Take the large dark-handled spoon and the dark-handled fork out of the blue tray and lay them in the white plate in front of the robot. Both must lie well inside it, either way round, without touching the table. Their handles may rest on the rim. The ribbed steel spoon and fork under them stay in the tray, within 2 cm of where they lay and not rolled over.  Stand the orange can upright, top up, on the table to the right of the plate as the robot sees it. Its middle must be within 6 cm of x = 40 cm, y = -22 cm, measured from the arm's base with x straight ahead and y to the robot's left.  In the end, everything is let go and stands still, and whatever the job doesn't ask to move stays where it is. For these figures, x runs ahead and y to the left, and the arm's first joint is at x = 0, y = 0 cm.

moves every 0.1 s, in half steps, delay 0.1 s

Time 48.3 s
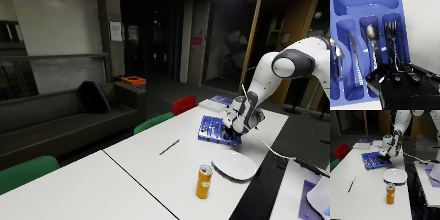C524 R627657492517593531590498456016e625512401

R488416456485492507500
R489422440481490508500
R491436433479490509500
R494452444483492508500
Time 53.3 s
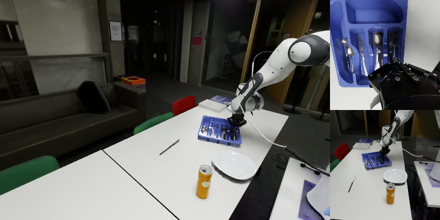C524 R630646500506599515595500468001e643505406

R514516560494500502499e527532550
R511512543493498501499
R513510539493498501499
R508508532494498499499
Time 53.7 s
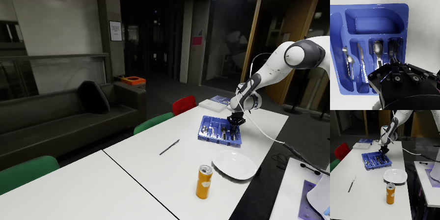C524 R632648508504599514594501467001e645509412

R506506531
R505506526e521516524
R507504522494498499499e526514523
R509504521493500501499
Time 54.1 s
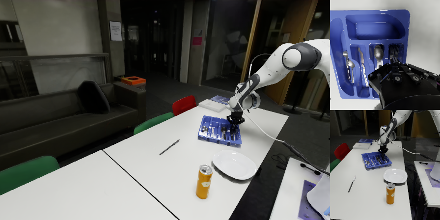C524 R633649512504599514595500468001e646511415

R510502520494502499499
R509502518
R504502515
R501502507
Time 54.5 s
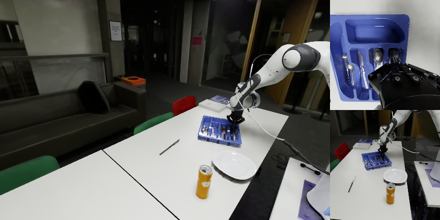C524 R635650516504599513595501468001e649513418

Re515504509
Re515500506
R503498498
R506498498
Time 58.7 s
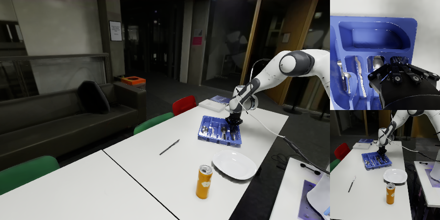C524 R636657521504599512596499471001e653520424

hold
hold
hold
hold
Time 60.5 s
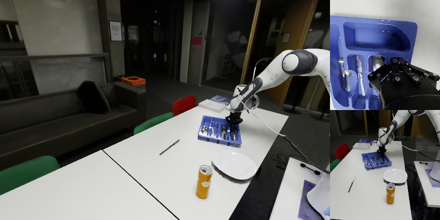C524 R635655522503599513597501475001e656519424

R486454404499506498499
R488464400500506497499
R484474393502506496499
R486482392505504496499
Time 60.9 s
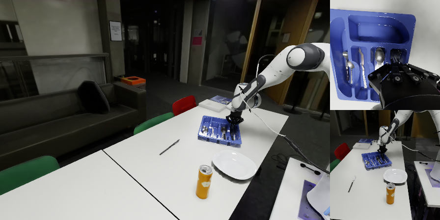C524 R633651515502599513597501475001e655513420

R489486396506504495499
R499486414506506495499
R503486426505506496499
R504484438505506496499
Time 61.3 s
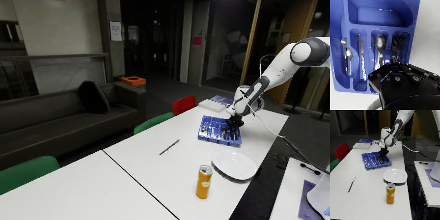C524 R629652503503599515597501476001e653509415

R505484445505506496499
R506484449502506496499
R505484455502506496499
R506484462502506496499
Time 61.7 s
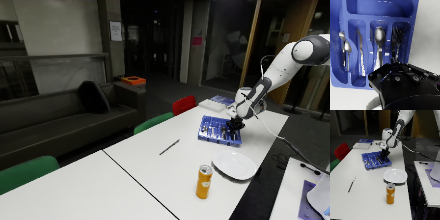C524 R627652497503599517597501476001e651507412

R508484465503506498499
R507484467503506498499
R507484467503506498499
R508484471503506498499
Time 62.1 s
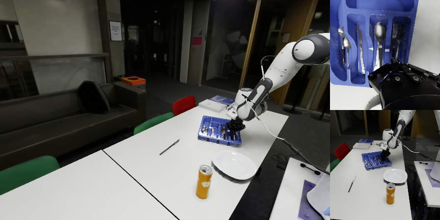C524 R627652494504598517597500475001e650506411

R509482475502506499499
R511482481
R513482484502506499499
R512482486502506499499
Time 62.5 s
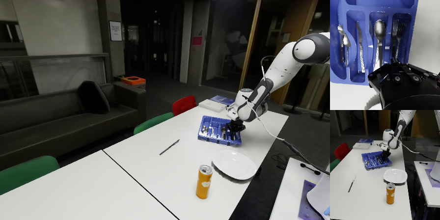C524 R626653493504598518597500475001e650505410

R512482486502506499499
R510484487
R505486491
R502492493
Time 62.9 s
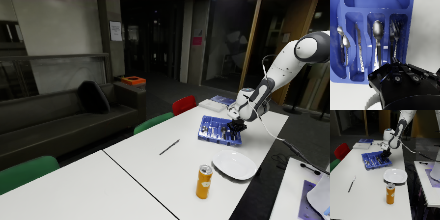C524 R627651491505598518596500473001e650504408

hold
hold
R500504503
R501504504
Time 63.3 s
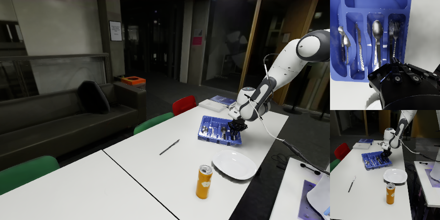C524 R628650490505598518596500473001e650503407

R501504504
R501504504
R498504504
R498504504
R498504504
R498504504
R498514507499502498517
R496522511499504498517
R494526512499506498513
R494524512500506497500
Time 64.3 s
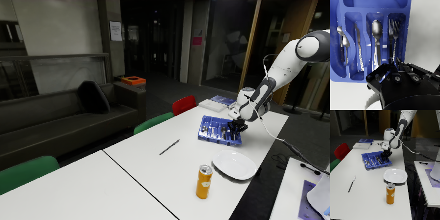C524 R628651490505598518596500472016e650503408

R494524512
R494522512
R494522512
R497520512
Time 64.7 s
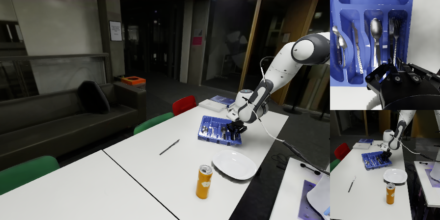C524 R627654491507598517595499470018e648505409

R497514512
R497510512
R496506511
R495502509
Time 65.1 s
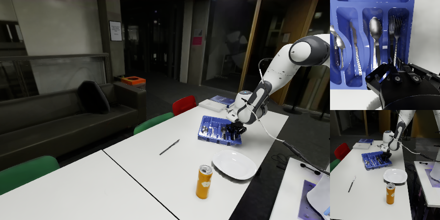C524 R628656491507598517595498470018e647507411

R496502508
R496502508
R498502507
R498502504
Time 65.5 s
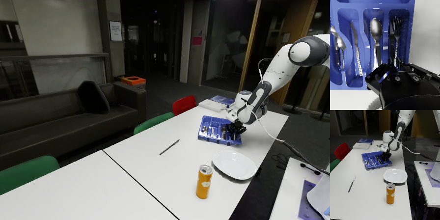C524 R627656492507598518595499470018e647507411

hold
hold
hold
hold
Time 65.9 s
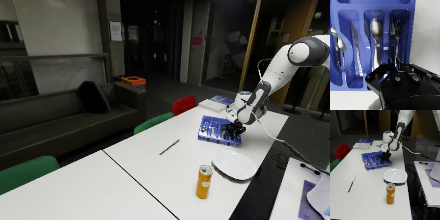C524 R627656492507598518595499470018e647507411

hold
R499506498
R500512497
R500514497
R500518497
R500518497
R499512498
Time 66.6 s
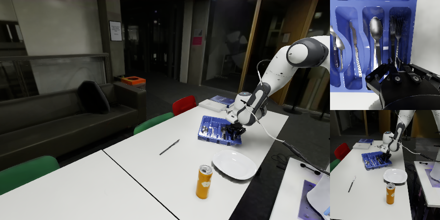C524 R627658492507598518595499470018e646508412

R497508500
R497506500
R497506500
R497506500
R497506500
R497506500
R497506500
R497506500
R497506500
R497506500
R499506498
R499506498
R499506498498500501482
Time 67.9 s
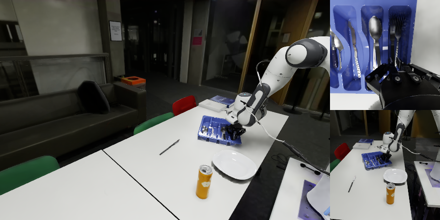C524 R627659492507598518595499470018e646509412

R499506498498500501482
R499506498497500500486
R502506496497500500489
R502506496497500500489
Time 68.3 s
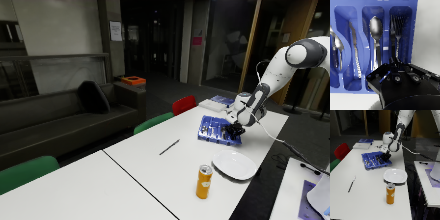C524 R627659492507598519595499470012e646509412

R502506496497500500489
R502506496
R502506496
R502506496
R502506496
R502506496
R502506496
R502506496
R502506496
R502482496
R502460496
R502438496
R503416495
R505396493
R507384489
R509404485
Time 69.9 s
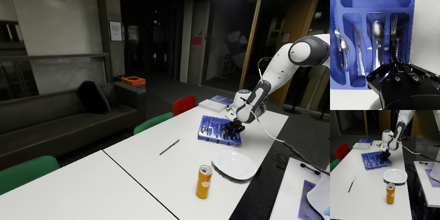C524 R626653494507598519595499470012e647506410

R510430480
R513456474
R515472470
R515476470
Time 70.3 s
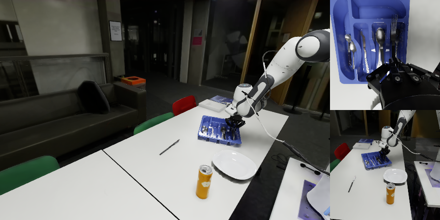C524 R625645495507598520595499469012e649502406

R515474473
R511472479
R507472487
R502478493
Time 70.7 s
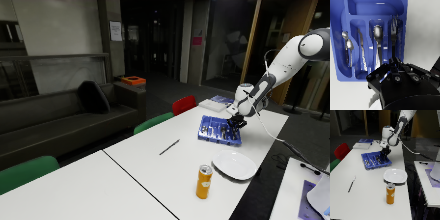C524 R627644493507598517595498470012e650501405

R498488497
hold
R497506502
R498510504
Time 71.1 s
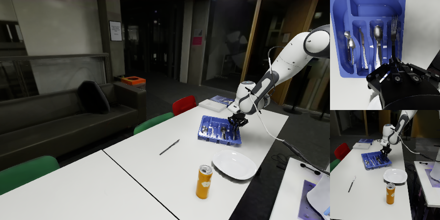C524 R627641491507598517595499470012e652499402

R499508506
R499508506
R499508506
R499508506
R499506508
R499504508
R497500510
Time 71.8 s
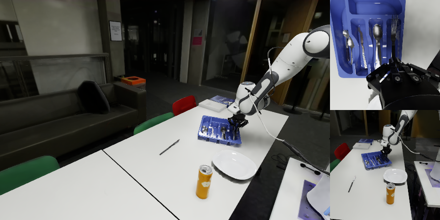C524 R627642491507598517595498470012e652499402

R497500510
R497498510
R499500506
hold
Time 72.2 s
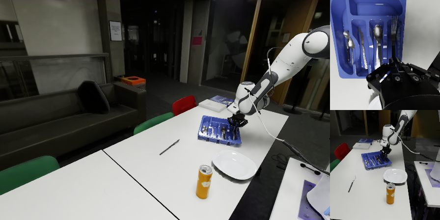C524 R627642492507598517595499470012e651499403

hold
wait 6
R489494470
R481488441498500501490
R474482416
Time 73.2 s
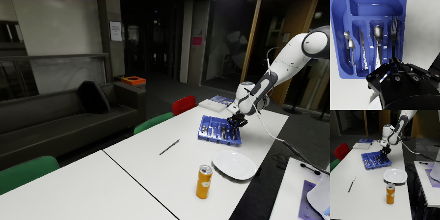C524 R626643491507598517595499470012e651499403

R472474397496502501490
R476468389
R479466386496500501490
R482470384
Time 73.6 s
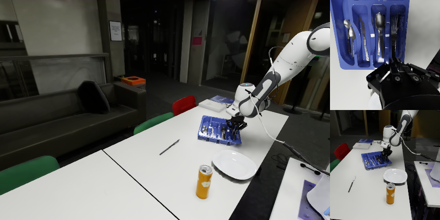C524 R621642480506599515595499470012e650497398

R484474383496500501490
R484478383
R482482384496500501490
R481484385
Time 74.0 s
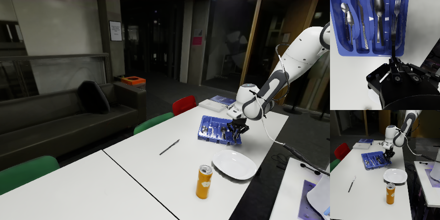C524 R617641466505599512595499470012e652493390

R479486386497500502490
R480488388
R479488389497500502490
R480488391
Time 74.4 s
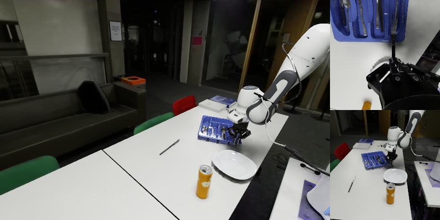C524 R612641451504599510595499470012e653490384

R480488391497500502490
R479490389
R480490391497502502490
R480490391
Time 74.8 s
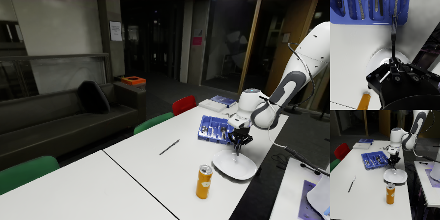C524 R608642437504600508596499470012e654488379

R479490392497502502490
R482490400
R489490422
R494490434500502503490
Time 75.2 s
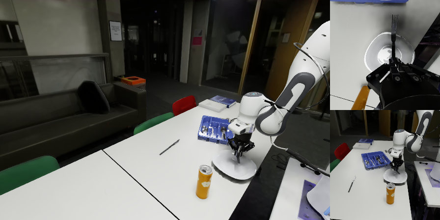C524 R603642423503600505595499470012e654487374

R497490444
R498490448
R498490453
R499490457501500502490
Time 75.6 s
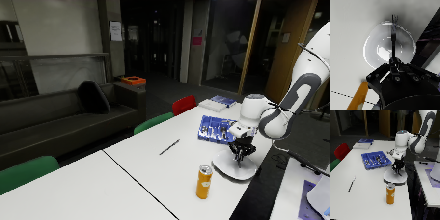C524 R601642416502600504595499470012e654487371

R500490464
R501490469
R502492470
R502492470500502500490
